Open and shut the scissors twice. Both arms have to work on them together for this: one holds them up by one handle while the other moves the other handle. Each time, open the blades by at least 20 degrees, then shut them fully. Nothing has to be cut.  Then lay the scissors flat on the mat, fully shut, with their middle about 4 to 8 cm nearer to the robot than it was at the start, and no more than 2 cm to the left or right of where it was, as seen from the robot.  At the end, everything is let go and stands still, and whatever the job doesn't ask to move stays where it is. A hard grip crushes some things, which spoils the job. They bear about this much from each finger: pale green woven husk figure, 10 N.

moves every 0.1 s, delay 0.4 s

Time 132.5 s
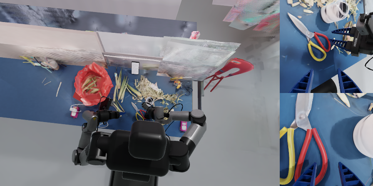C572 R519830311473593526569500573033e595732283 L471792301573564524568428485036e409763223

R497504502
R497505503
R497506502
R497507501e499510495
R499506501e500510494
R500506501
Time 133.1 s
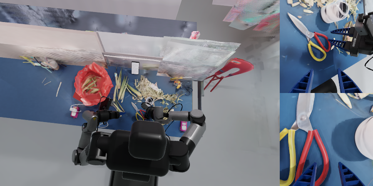C572 R518831311473593526569500573033e594733283 L471792301573564524568428485036e409763223

R500507501
R499507501
R500506500
R501506499
R501506499
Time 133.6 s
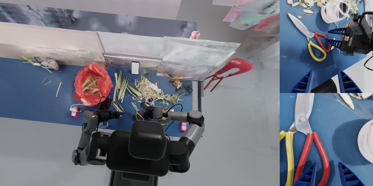C572 R517833312473593526569500573033e593737282 L471792301573564524568428485036e409763223

R500506499
R500506499
R501506499
R501506499
R501505499
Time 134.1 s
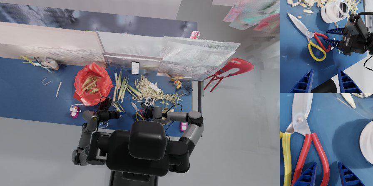C572 R516836312473593526569500573033e592738281 L471792301573564524568428485036e409763223

R500500500
R500500500
hold
hold
R500501500500500500467
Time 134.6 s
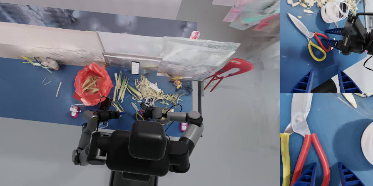C572 R516837312472593526568500573033e591739281 L471792301573564524568428485036e409763223

R500501500500500500467
R500501499500500500480
R501501500500500500489
R501500500500500500489
R501500500500500500489
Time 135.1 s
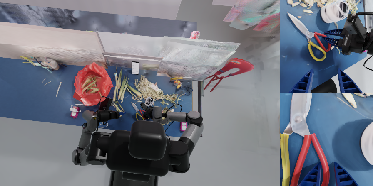C572 R516837313473593526569500573016e591739281 L471792301573564524568428485036e409763223

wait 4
R501491499
R500481498500501501490
R497476499497508508490 Le484488500
R495475500495514513490 Le478484500
R497476497494517515490 L506502494496501498500
R496475493493518517490e527507469 L514501492494500495500
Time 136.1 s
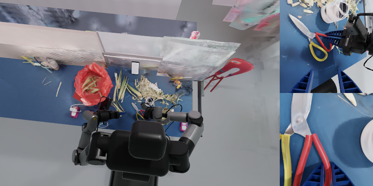C572 R517835312473593525569500573011e593738281 L471792301573564524568428485036e408763223

R496476491492519518490e526512462 L524504493491500491500e489494508
R495477488492520518490 L531509493488501489500e489496514
R495481488493517515490 L529513496488501490500
R496485488494513513490e512513464 L527513500489500490500
R497489492496509510490e507516466 L520510502492500492500
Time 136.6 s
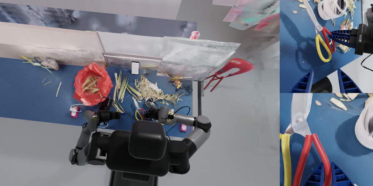C572 R515823309458587526582525551011e603737272 L475793299577561520564423490036e405761224

R498493494497508507490 L514507503495500495500e494498512
R497495497499504504490 L506504502498499498500e490494507
R496496500 L499503501
R498497502 L497501501
R498497503 L497501501
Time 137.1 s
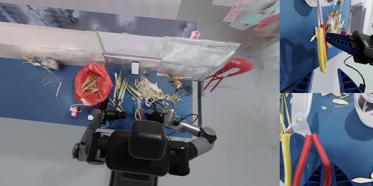C572 R514817304446579529584548526011e610742256 L488798297586550508550414504036e407764230

R498497503 L497501501
R498497503 L497501501
R498498502 L498501500
R498498501
hold
hold
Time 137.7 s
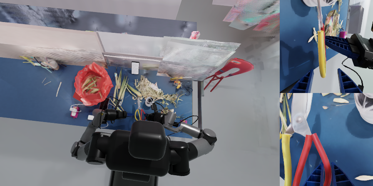C572 R514816303445578530583550524011e610742253 L489798298586550508549413505036e405763232

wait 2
L507505500
L513509501
Re497510489 L516510502499501499492
Re496513486 L515509503499501499492
L511507503500500500489
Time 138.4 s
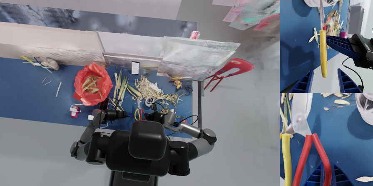C572 R513815303444577530583550524011e610743253 L489799298586550508550413505036e405763232

L507504502501500500492
Re497509490 L503502502501500500474
Re496509490 L501501502501500500477
L501500502500500500491
L501500502500500500491
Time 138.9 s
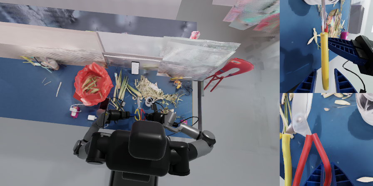C572 R513815303444577530583550524011e609745251 L495803298587549507549413506024e408765234

L501500502500500500491
L495497504497507500491
L490495506493514499491
L486492511490520498491
Re495509490 L484491514487523498491e492481581
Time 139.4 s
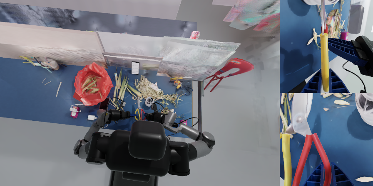C572 R513815303445578530583550524011e608747249 L496804298587549507549413506010e409766236

Re494511489 L485492516488523499491e500476581
L486493516489522500491
L498498506498504501491
L506503495507488503491
R502503497 L510507484511480502491e464493446
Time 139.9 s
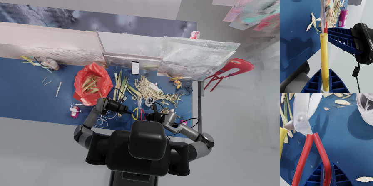C572 R513815303444577530583550525011e607749247 L490801302585545472548413507010e406762259

R502502498e495508491 L512508484513477502491e468490440
R501502499e495508491 L512508484512478502491
L512507487511481501491
L508504492507487501491
L506502492503493500491
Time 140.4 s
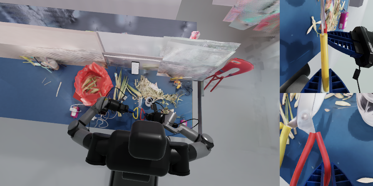C572 R513815304444577530583550525010e606750246 L493801302586548483549413506010e398754262

R499498501 L504501494
R498497501 L503500495
R497497501 L496496499494510499491
R497497501 L490493502489519498491
R499497504 L485490510488523498491
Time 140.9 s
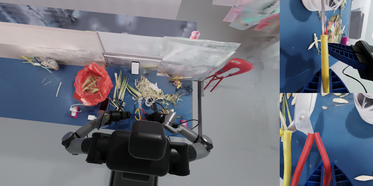C572 R514816303445578530583550524011e606751244 L496804299586550513549413506010e393752245

R500498504e496505495 L483490514488524498491
R501499503e496505495 L485492516488523499491
L487494516487523499491
L498499505497505500491
L508503494507488502491e475491474
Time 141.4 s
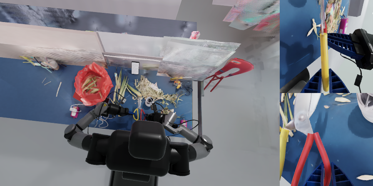C572 R513816303444578529583550524011e605752244 L492801300587547483548413506010e395752259

R500502497 L510507484511480502491e463490449
R499502497 L512508483512477502491
R499501497 L511507485511479502491
L510506488510482502491
L507504492506489501491
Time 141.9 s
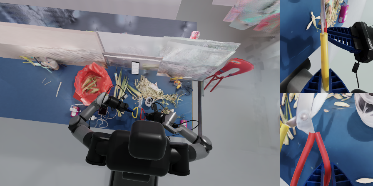C572 R513815304444577531583550524010e605753243 L491800303585546474549413505010e399751270

L505502492503494500491
R499499501 L504501495
R498498501 L503500495
R497497501 L502499496
R497497501 L502499497
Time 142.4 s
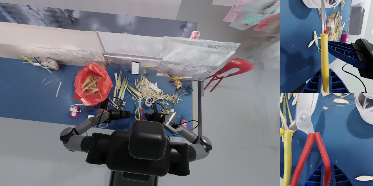C572 R514816303445578530583550524010e605753242 L496804299586550510549413506010e390748250

R497497501 L502499497
R497497501 L502499496
R497497501 L502499496
R497497501 L502499497
R497497501 L502499497499501499523
R497497501 L502499497499501499523
R498498501 L501500499500500500517
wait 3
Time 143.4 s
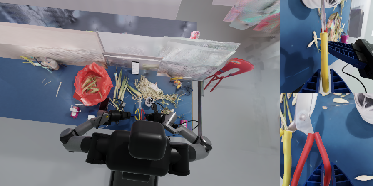C572 R513816303445578530583550524010e605753242 L497804298586549511549413506021e390748249

hold
L490495500
L480490499
R500503498502495497490 L469485501
R501506496504491493490 L462482504
R502513492506484488490 L459482509
R500516490508479486490 L459484512
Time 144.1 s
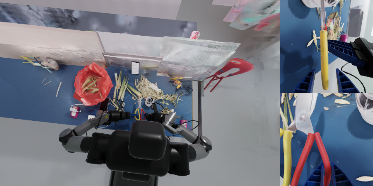C572 R513815303444577530583550524010e604753243 L494802298586549511549413506031e389746248

R500518491508478485490 L464487513
R501518492508478485490 L470490513
R501518495508477485490 L479493510e499498498
R501519496508477484490 L485495508e500501498
R501518498508480486490e483506515 L493497504
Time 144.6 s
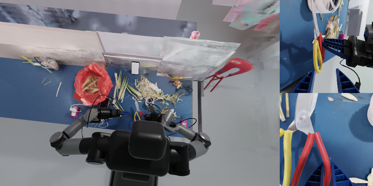C572 R513820300452584525581531550010e603753249 L476794302587549510549413506031e382735243

R500516497507481488490e484506512 L498499501
R501517497503490493490
R500518499500498497490
R501515499
R501512497
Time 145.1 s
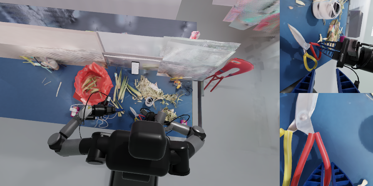C572 R514829299466591522559502581010e597754259 L468791306586550511549413506031e382733243

R502509498
R502507498
R501504498
R501502498
R501501498
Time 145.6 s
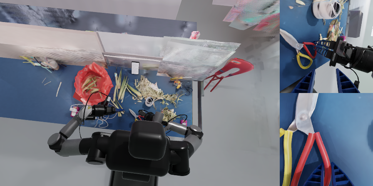C572 R513836299469593522555499584010e594756260 L468791305586550511549413506031e382733242

R501501498
R501501498
R501501499
hold
hold
R501501499500500500519
R501501499500500500519
R501501500500500500515
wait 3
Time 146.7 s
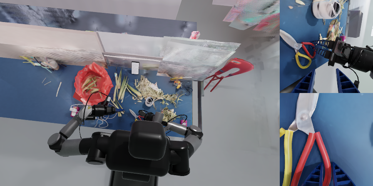C572 R514837298469593522555499584020e593756259 L468791305586550511549413506031e382733242

hold
R501492500
R501484499
R501469500
R502459500
R504455500
R506455499
